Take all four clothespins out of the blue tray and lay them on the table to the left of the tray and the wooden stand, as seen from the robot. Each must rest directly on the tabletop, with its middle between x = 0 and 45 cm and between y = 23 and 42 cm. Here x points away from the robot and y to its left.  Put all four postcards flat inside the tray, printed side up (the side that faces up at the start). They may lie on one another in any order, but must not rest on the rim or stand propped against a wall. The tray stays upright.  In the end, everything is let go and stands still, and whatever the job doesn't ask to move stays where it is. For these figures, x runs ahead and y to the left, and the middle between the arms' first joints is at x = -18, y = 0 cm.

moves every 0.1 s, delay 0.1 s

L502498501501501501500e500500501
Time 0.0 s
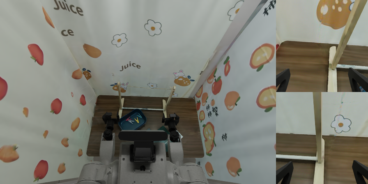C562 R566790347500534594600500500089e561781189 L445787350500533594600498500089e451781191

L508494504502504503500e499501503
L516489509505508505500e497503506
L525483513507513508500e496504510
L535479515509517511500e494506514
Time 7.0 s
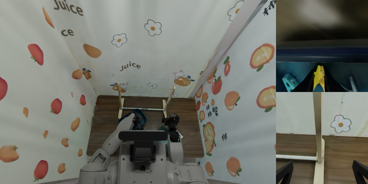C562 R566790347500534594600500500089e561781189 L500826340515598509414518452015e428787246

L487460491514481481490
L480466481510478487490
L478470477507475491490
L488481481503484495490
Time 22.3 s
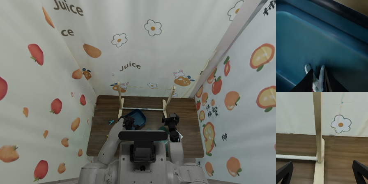C562 R566790347500534594600500500089e561781189 L487826337528594519451531419019e429788227

Le495499502
hold
hold
hold
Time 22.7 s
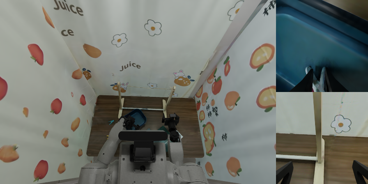C562 R566790347500534594600500500089e561781189 L488826337529594519450531419019e428788228

hold
L500500500500499500481
L500500500500500500481
L500500500500500500493
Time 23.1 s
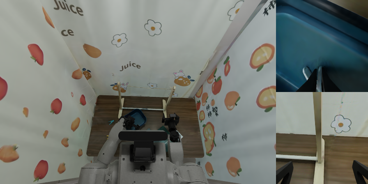C562 R566790347500534594600500500089e561781189 L488826337528594519451531419006e428788228

hold
hold
hold
L494483497505496497497
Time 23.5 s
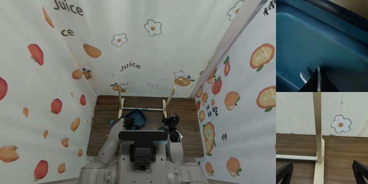C562 R566790347500534594600500500089e561781189 L488826337528594519451531419004e428787227

L489465495510491495497
L478456494512484495497
L472460494511480496497
L460471495508479497497
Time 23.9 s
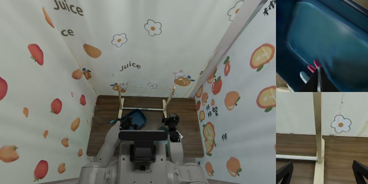C562 R566790347500534594600500500089e561781189 L481813338529589536466545417004e426786219

L450482495504479498497
L442494493501481499497
L439501492499482499497
L441513491496484499497
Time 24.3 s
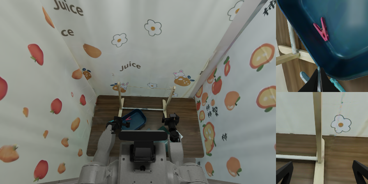C562 R566790347500534594600500500089e561781189 L460805338519585549491551415004e425784208

L442521491494486499497
L446531492492489499497
L447536493491490499497
L460534494490492499497
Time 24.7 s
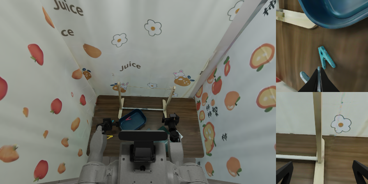C562 R566790347500534594600500500089e561781189 L437813336511589545508544411004e423782204

L471529496490494499497
L487521498492498499497
L496513502495499499497
L499506502
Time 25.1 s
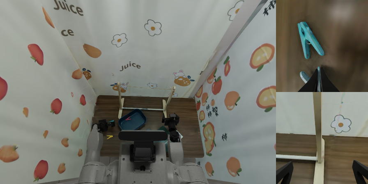C562 R566790347500534594600500500089e561781189 L427825334509593535515533407004e422782206

L501502501
hold
L502501499
L502500499
hold
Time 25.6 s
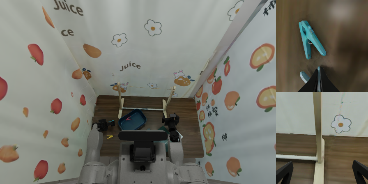C562 R566790347500534594600500500089e561781189 L426825334509594533515532406004e421783208

hold
hold
L500491497499499505516
L500481494498497510516
L513473499499498510513
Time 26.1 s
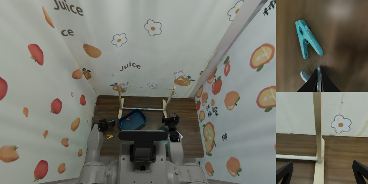C562 R566790347500534594600500500089e561781189 L426825333505595531515530406011e421783208

L525471505500499507500
L541471513501501504500
L549469519502502501500
L556474521502503500500
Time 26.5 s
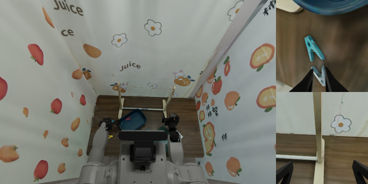C562 R566790347500534594600500500089e561781189 L435816333495596529513529405018e421783211

L557478520502502500500
L559486518502502499500e520509531
L560493517501502499500e524508529
L554504515501503500500
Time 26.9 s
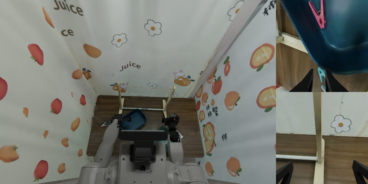C562 R566790347500534594600500500089e561781189 L462808339497595531509531405018e431788223

L548512515
L540524511
L533534508500501500500
L517523504
